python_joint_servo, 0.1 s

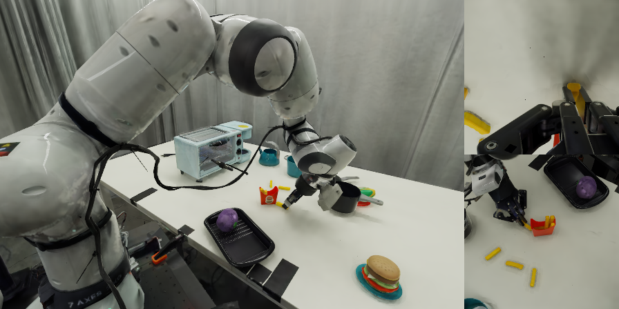R joints -19 48 16 -98 24 134 -126, 625 41 17, -8 49 -87, -99 -17 0, 10. Camera 25 -382 513, 57 73 -37, 78 -62 -1
arm.servo_j([-0.338, 0.844, 0.283, -1.713, 0.418, 2.337, -2.197])
arm.gripper.move(0.010)

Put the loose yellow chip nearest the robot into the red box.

arm.servo_j([-0.339, 0.838, 0.277, -1.713, 0.416, 2.325, -2.193])
arm.gripper.move(0.000)
